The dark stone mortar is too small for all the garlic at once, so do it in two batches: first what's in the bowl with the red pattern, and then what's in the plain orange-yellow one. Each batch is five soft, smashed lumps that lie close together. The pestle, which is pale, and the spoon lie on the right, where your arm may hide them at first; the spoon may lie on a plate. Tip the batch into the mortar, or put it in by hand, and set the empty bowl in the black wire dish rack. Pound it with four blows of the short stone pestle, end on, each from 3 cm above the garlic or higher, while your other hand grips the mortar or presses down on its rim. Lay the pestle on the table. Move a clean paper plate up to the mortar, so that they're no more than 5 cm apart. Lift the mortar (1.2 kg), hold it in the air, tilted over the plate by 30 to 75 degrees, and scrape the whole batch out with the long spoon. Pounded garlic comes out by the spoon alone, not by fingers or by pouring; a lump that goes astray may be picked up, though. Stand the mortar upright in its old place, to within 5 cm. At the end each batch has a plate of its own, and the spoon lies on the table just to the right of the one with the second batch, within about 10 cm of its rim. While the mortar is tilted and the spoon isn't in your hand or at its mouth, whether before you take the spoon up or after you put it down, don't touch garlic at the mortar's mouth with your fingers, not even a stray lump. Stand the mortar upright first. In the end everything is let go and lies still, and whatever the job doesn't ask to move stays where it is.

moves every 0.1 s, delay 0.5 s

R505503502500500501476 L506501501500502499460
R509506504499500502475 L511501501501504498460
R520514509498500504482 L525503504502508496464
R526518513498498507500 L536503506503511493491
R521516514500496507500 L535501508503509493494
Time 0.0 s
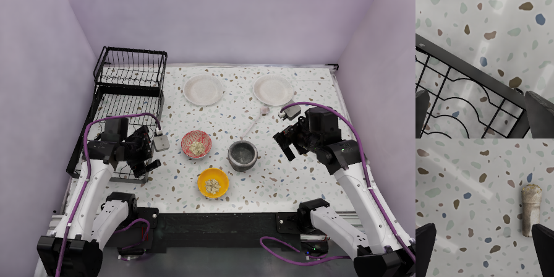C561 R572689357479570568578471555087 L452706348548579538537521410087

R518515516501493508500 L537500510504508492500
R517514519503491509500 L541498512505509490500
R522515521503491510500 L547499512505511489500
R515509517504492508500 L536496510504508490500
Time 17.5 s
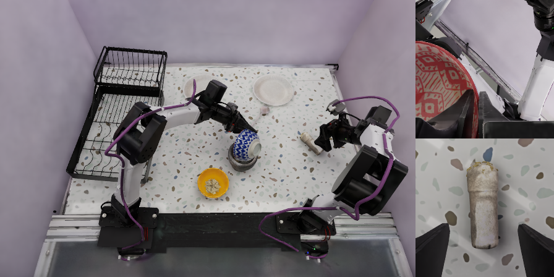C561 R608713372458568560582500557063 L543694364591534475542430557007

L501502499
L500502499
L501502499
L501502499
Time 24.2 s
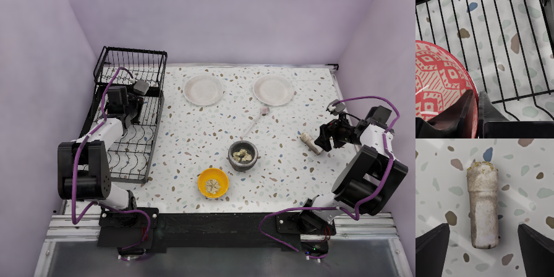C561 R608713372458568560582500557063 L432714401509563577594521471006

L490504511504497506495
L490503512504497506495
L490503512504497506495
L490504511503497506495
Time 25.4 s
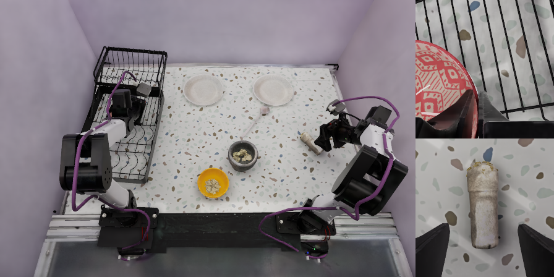C561 R608713372458568560582500557063 L432718403506562578593526473006

L501501499499501499531
L501501499499501499531
L500501499499500499527
L500502498
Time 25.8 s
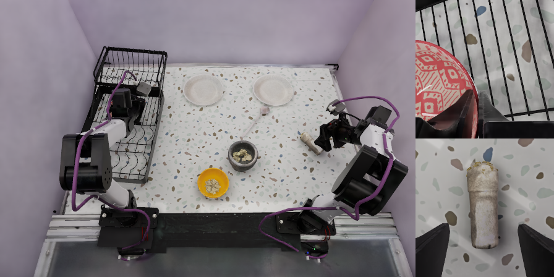C561 R608713372458568560582500557063 L431717404504561579592528474006

L501502498
L501502498
L501502498
L501498498
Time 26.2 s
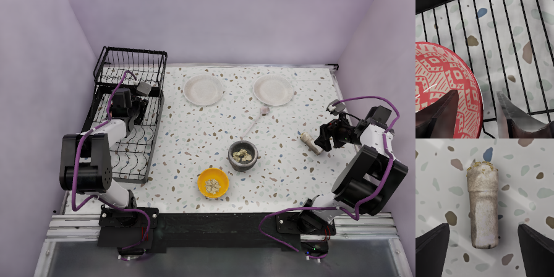C561 R608713372458568560582500557063 L431717404504560580592528474035

L502494498
L504481498
L505467500
L511452500
L516445498503501499500
L526450490500502498500
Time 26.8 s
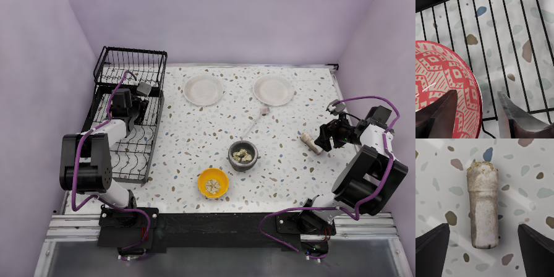C561 R608713372458568560582500557063 L431718403504562579592528473036

L532458483497502497500
L537469478495502496500
L537476476495502496500
L535480476495501496500
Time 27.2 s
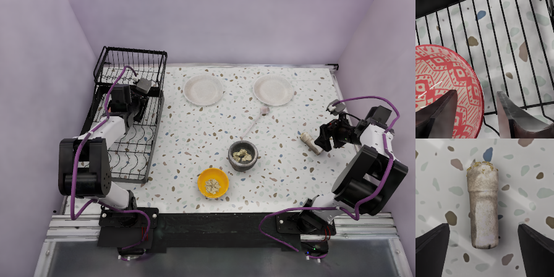C561 R608713372458568560582500557063 L433710404506561579592528472036

L522486483496499497500
L523486485497499497500
L526486485498500497500
L534485482498501497500
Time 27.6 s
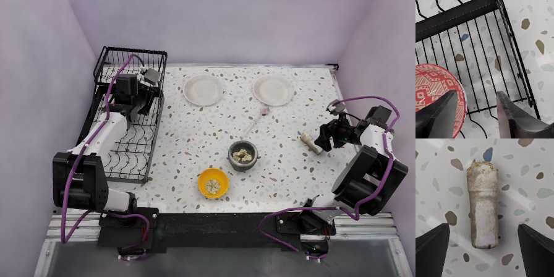C561 R608713372458568560582500557063 L445697401513560579590526466036

L527484487500501497500
L526486487500500496500
L526489487500499496500
L534490484499500496500
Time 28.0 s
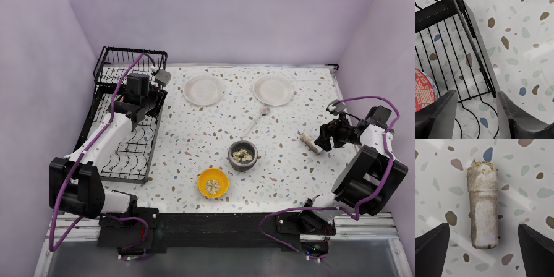C561 R608713372458568560582500557063 L455694395517564575589523461036

L528489488500500496500
L527492490500500496500
L527497490500499496500
L535501486499500496500
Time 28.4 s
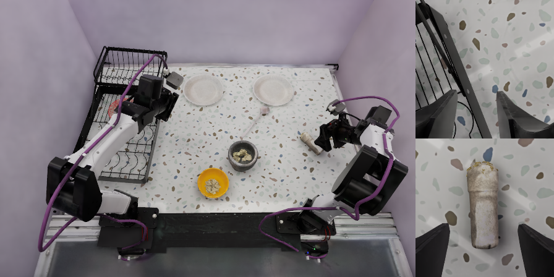C561 R608713372458568560582500557063 L466693390522565572587520455036

L531501489499500496500
L530503491499500496500
L531503493499499496500
L537503491500500495500
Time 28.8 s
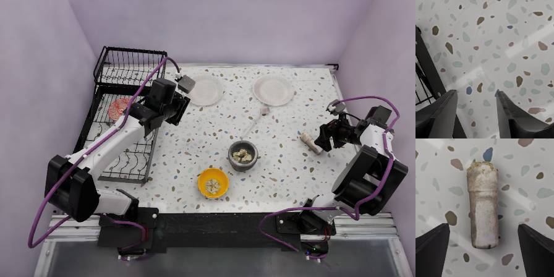C561 R608713372458568560582500557063 L476692386528565571585517451036

L533500493500500495500
L534498495501500495500
L535497496501500494500
L542498494501500494500
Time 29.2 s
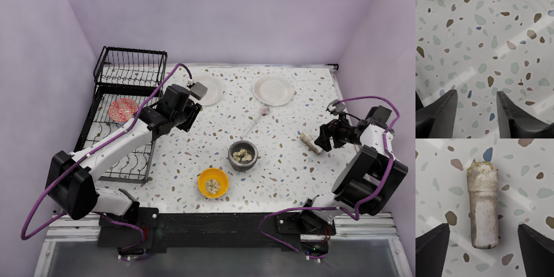C561 R608713372458568560582500557063 L486693380533566567583514446036

L536498495501500494500
L536497495501500494500
L536496495502500493500
L541496494502500493500
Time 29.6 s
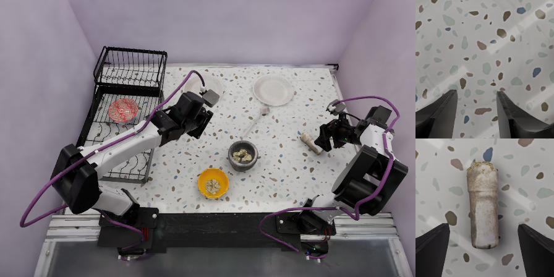C561 R608713372458568560582500557063 L497697375537568563580511441036

L537497494501500494500
L533497497501499494500
L527495500501498494500
L525494500502499495500
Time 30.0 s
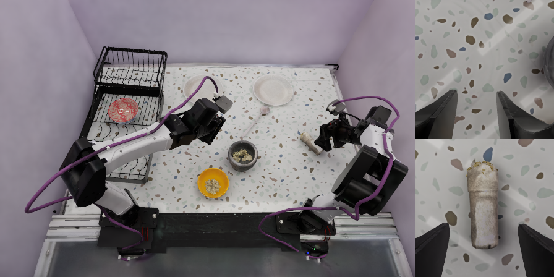C561 R608713372458568560582500557063 L507699371542568560577508437036

L523494500502499495500
L521495500502499496500
L518495502501498496500
L516494503501498496500
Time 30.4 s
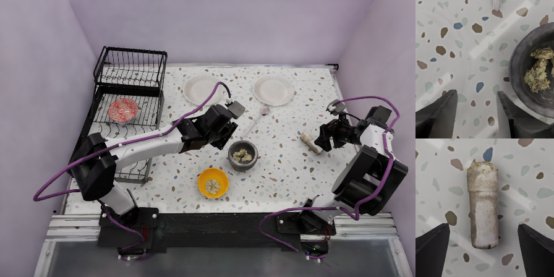C561 R608713372458568560582500557063 L517701367546568557575505434036

L515494503502498496500
L514494502502498496500
L515495501502498496500
L513495503502498496500
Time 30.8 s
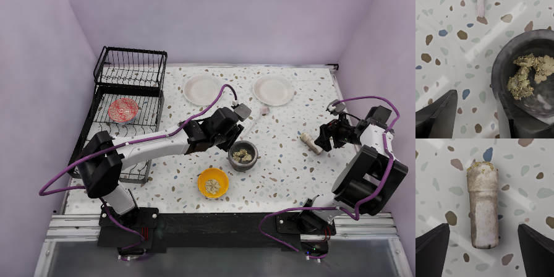C561 R608713372458568560582500557063 L522701365548567556573503432036

L510494505502497497500
L508493506502497497500
L507493506502497497500
L506493505502497497500
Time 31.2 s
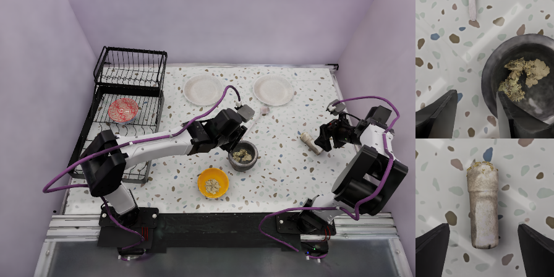C561 R608713372458568560582500557063 L525702364550567555573502432036

L506494505502497497500
L505495504501498498500
L504496503
L502498502
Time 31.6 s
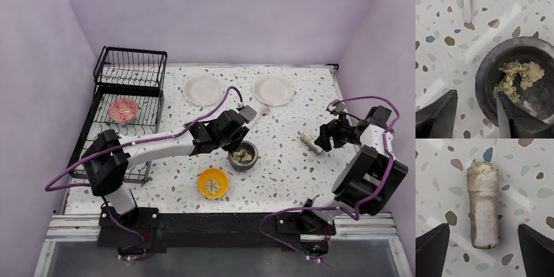C561 R608713372458568560582500557063 L526702363550567555573502431036

hold
hold
hold
R501505499500499500500 L500505500
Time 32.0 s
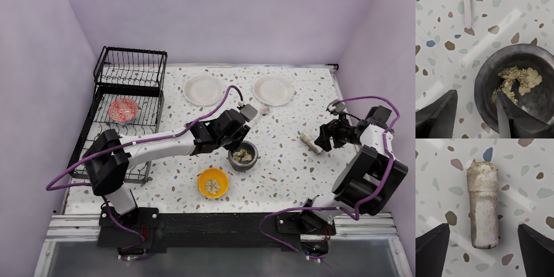C561 R608713372458568560582500557063 L527701364550565557574501433036

R501510499500498500500 L500509500
R501521498500497501500 L501518500
R501533497500495501500 L500527499
R501531497499496501500 L498526498
R501529499501497501500 L495532496
R502523503503497500500 L495530496
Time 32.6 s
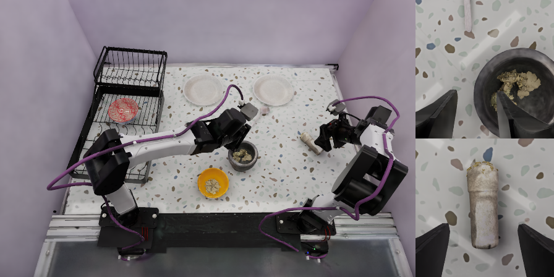C561 R608713372458568560582500557063 L528700365551564557574501433036

R502523503503498500500 L495530496
R502520502 L495527496
R501517502 L495524496
R501514502 L495521496
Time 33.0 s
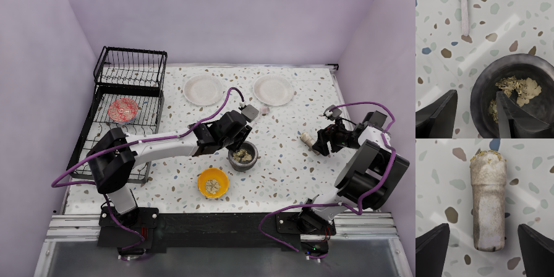C561 R608720371456569557581503559063 L530704366551564558574501433036

R501515502 L494521496
R500515501 L493522495
R500514501 L493522495
R500514501 L492522495
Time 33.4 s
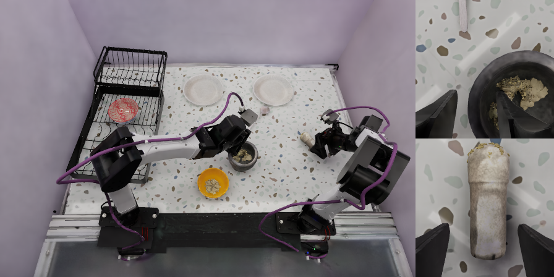C561 R608726371455569557580502560063 L530709366551564558574501433036

R500513500 L492521495
R499511500 L492519495
R499508500 L492517495
R499506500 L492515495
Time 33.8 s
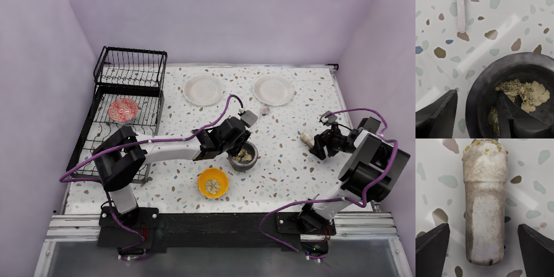C561 R608729371456569557580501560063 L530712366552563558574500433036

R499506499 L491514495499500503500
R498506499 L491515494498500503500
R498506498 L490515494498500503500
R498505498 L492513495498500503500
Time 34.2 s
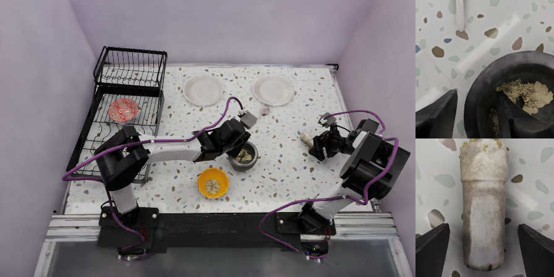C561 R608731371456569557580501560063 L530714366552563558574500433036

R499502499 L496506497
hold
hold
hold
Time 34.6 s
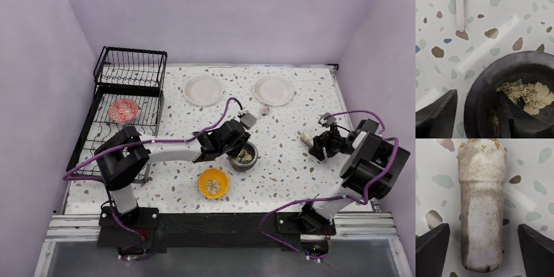C561 R608732371456569558580501560063 L529716365551564558575501433036

hold
hold
R500500500500500500460 L499500499500500500464
R500500500500500500460 L499500499500500500464
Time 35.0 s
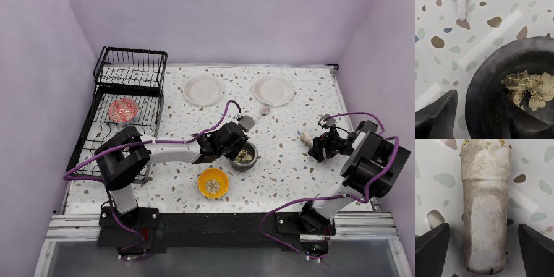C561 R608733371455568558579501561063 L528717365550565557575501433036

R500500500500500500460 L499501500500500501477
R500500500500500500466 L497502500500501502482
R500500500500500500466 L497503500500501502482
R500500500500500500466 L497503500500501502482
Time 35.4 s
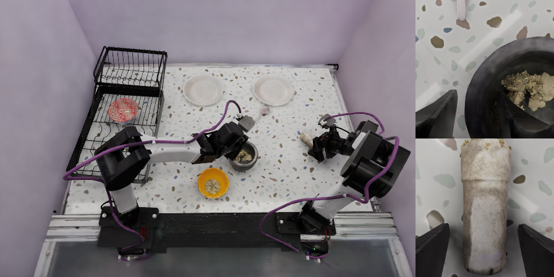C561 R608733371455568558579501561057 L529717365551564557575501433030

L497503499
L497502499
R500496500 L497502499
R500492500 L497502499
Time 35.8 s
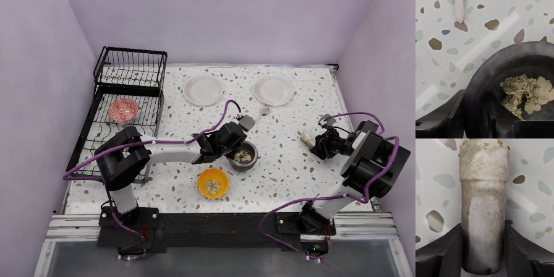C561 R608733371455568558579501561035 L529717365551564557575500434019

R500480500 L498502499
R500468499 L498502499
R498456500498502501490 L498502499
R500445504498503500490 L498502499
R499445506496506501490 L498502499
R493451502492509504490 L498502499
R485462495486512508490 L498502499
R480469492482514510490 L498502499
R479470493480516510490 L498502499
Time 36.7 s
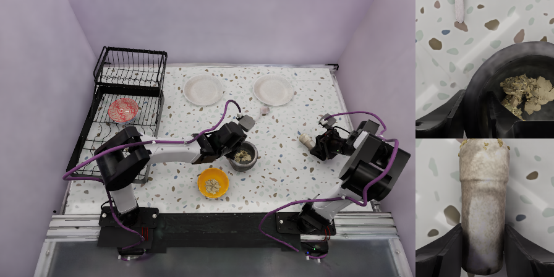C561 R606729369453569555580506560035 L529717365551564557575500434019

R481470494480518510490 L498502499
R481469494481519509490 L498502499
R481469494481519509490 L497502499
R481469493481519509490 L497502499
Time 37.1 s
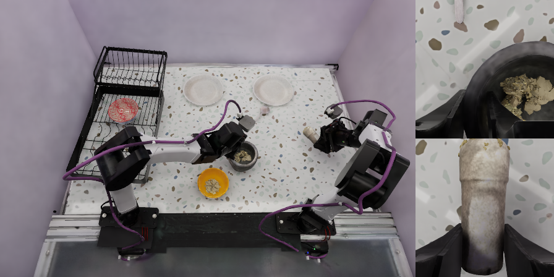C561 R605718369454571553583514554035 L529717365551564557575500433019

R480468494481519509490 L497502499
R480469493481519509490 L498502499
R479470492480519510490 L498502499
R479470492480519510490 L498502499
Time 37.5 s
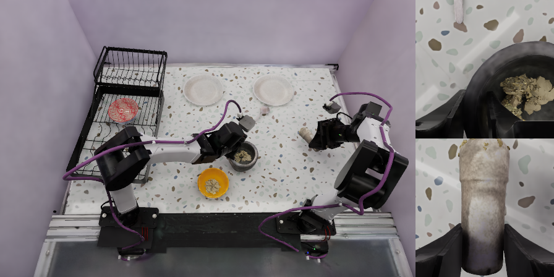C561 R599715366453576544587533537035 L529717365552564557574500433019

R479471492479519510490 L498502499
R478472492479519510490 L498502499
R477474491478518511490 L498501500
R477475490477518511490
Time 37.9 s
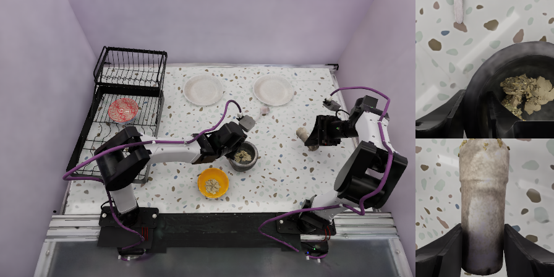C561 R593709364451580536587548513035 L529717365552564557574500433019

R477475490477518511490
R476474491477518511490
R475473491478518512490
R475473491477518512490
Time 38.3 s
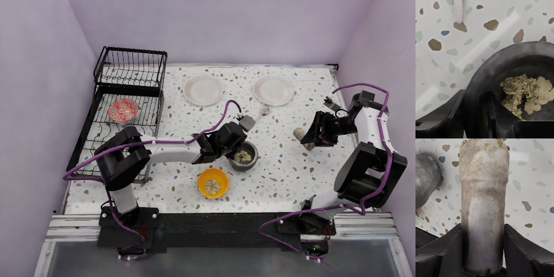C561 R588705361449580530583556492035 L529717365552564557574500433019

R474472490477519513490
R472470491478519514490
R471469491478519515490
R470468491478518515490
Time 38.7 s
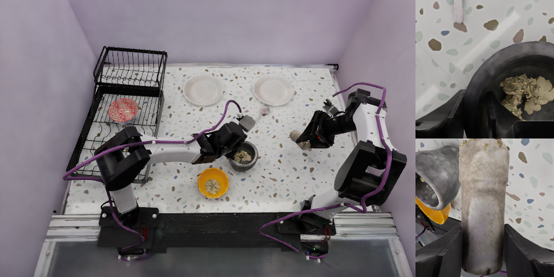C561 R582701358445581521573559465035 L529717365552564557574500433019

R470467490478518516490
R470467489478518516490
R469466488478519516490
R469466487477519516490
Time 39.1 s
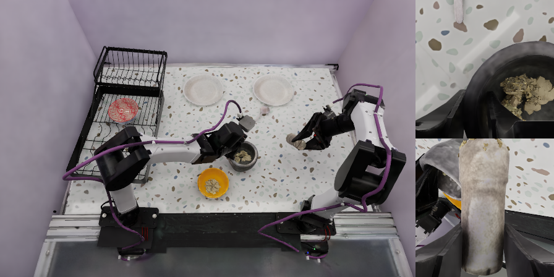C561 R577698356441579515562556445035 L529717365552564557574500433019

R468466484477519516490
R468468483475518517490
R468469483474518517490
R468469484474518517490
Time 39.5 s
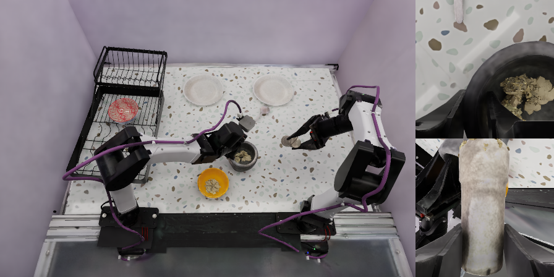C561 R571693355434574510543549424035 L529717365552564557574500433019

R468469484475519517490
R466471487476518517490
R465474490477517516490
R472478495483513513490
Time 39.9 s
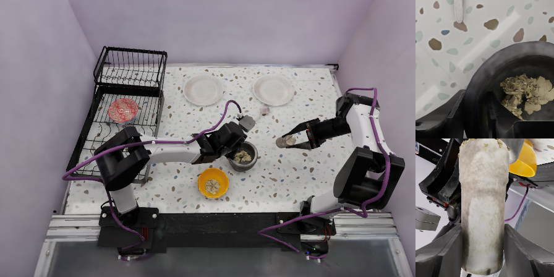C561 R564688352428569508526538411035 L529717365552564557574500433019

R476484501488510511490
R479487505493508509490
R478489505495505508490
R480489504496504507490
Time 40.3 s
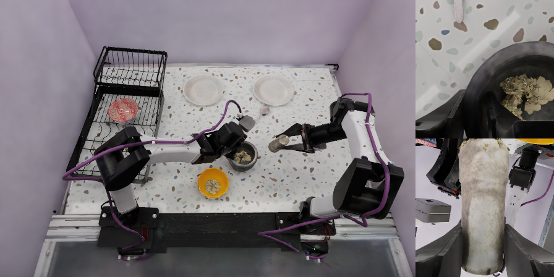C561 R557685349423563507510523403035 L529717365552564557574500433019

R483487505498504507490
R485488504498504507490
R485488502499503506490
R484487502499502506490
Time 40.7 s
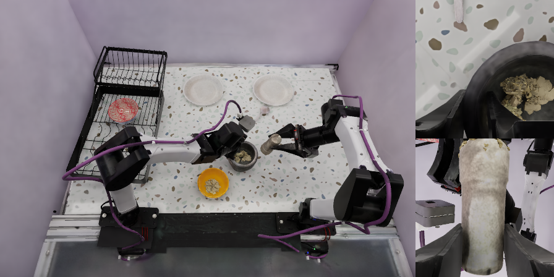C561 R551684348420560506501512401035 L529717365552564557574500433019

R485486501499502506490
R489486500500501506490
R492486499500501506490
R493486499501501506490
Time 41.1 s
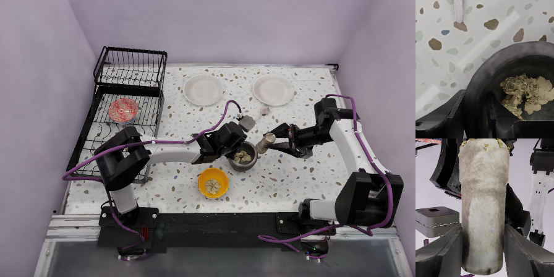C561 R547685350420559507498509400035 L529717365552564557574500433019

R493486498501500506490
R493486497501500506490
R494486497501499505490
R496490498501500504490
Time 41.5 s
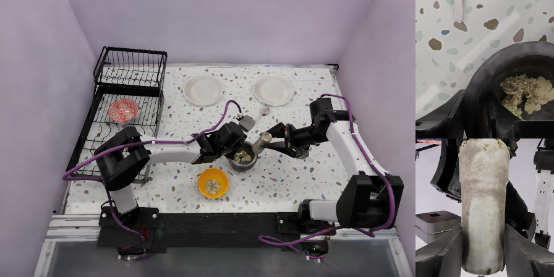C561 R545686351420559507497508400035 L529717365552564557574500433019

R498494499
R499497500
hold
hold
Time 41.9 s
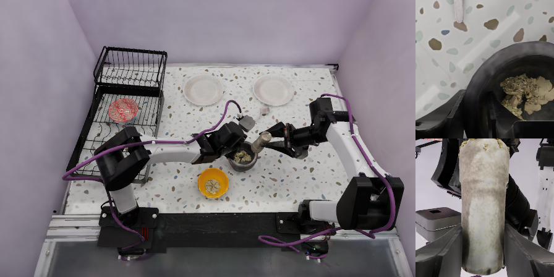C561 R544684351418557508496508400035 L529717365552564557574500433019

hold
hold
R495515502
R489528503
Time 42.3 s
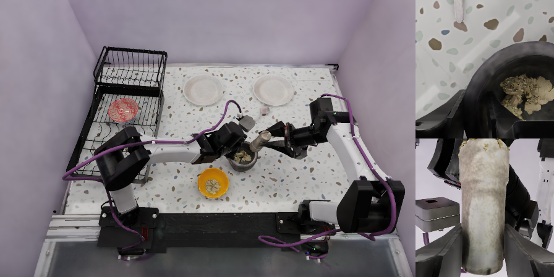C561 R543682350416554508495508400035 L529717365552564557574500433019

R484541503
R487536505
R491536511502502499490
R493538515503503498490
R493547515503502498490
R494542512502502497490
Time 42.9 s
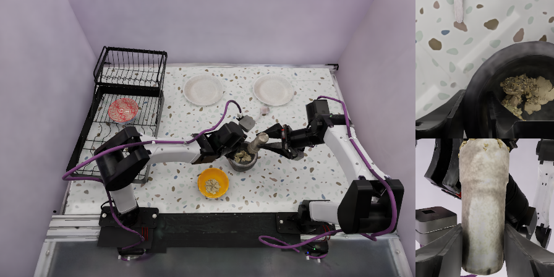C561 R541687349416554507497507400035 L529717365552564557574500433019

R496536513503502497490
R497530514505502497490
R503500510505502497490
R510474508505503495490
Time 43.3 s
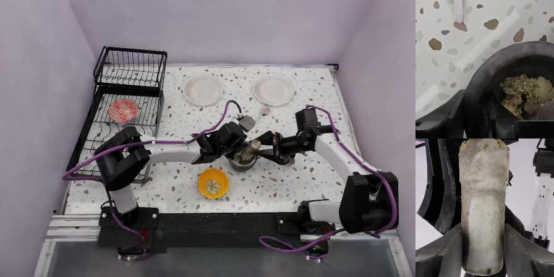C561 R537697349415553505497506400035 L529717365552564557574500433019

R517449506505503494490
R520430503505502495490
R523438501503502495490
R522455495497500495490
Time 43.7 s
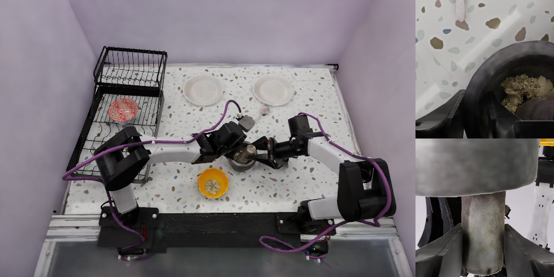C561 R535705349414551504498504400035 L528717365551564557574501433019

R512495492494499496490
R502523494494499496490
R495544497495499497490
R495542501496500497490
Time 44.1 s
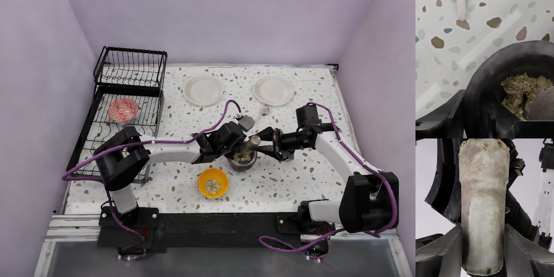C561 R538689352415551510496512401035 L528717365551564557574501433019

R494543507499500497490
R494542512502501497490
R493550512503502497490
R495542511502502497490
